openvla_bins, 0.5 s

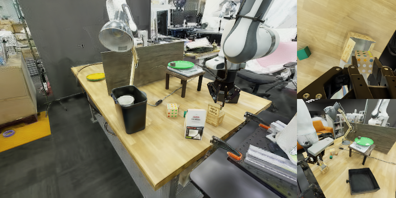R 333 17 682, 4 88 47, 81 25 -53, 29. Camera 479, -2 -87 -50

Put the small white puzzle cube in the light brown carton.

128 128 128 129 129 128 0
